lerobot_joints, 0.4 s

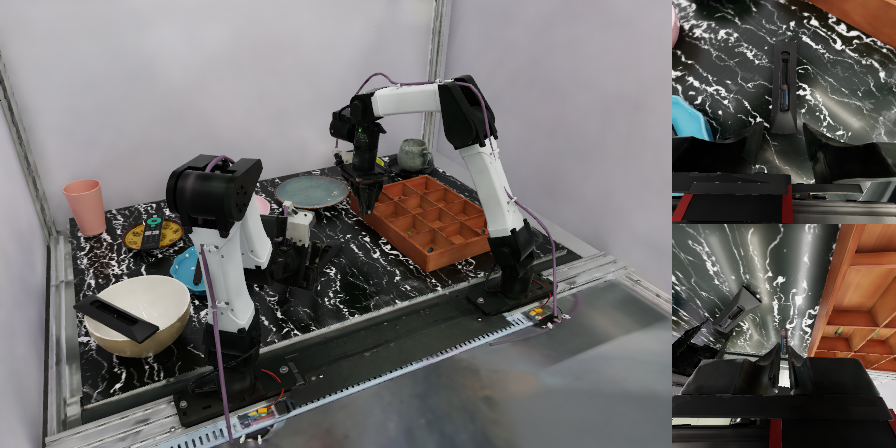R joints 23 120 104 -74 -9 22, 325 -122 104, -5 14 -99, 1 -99 -14, 9. L joints -38 86 15 42 11 5, 244 81 24, 56 -68 -48, -76 -64 1, 62. Camera -633 421 705, 78 -37 -51, -44 -90 0
{"right_j1.pos": 23.4, "right_j2.pos": 119.7, "right_j3.pos": 103.8, "right_j4.pos": -73.9, "right_j5.pos": -8.5, "right_j6.pos": 22.4, "right_grip.pos": 11, "left_j1.pos": -37.8, "left_j2.pos": 86.0, "left_j3.pos": 14.5, "left_j4.pos": 42.3, "left_j5.pos": 11.0, "left_j6.pos": 5.4, "left_grip.pos": 73}

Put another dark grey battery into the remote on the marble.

{"right_j1.pos": 32.5, "right_j2.pos": 122.3, "right_j3.pos": 111.4, "right_j4.pos": -75.9, "right_j5.pos": -5.4, "right_j6.pos": 55.6, "right_grip.pos": 0, "left_j1.pos": -37.6, "left_j2.pos": 85.8, "left_j3.pos": 14.6, "left_j4.pos": 42.3, "left_j5.pos": 11.2, "left_j6.pos": 5.6, "left_grip.pos": 74}
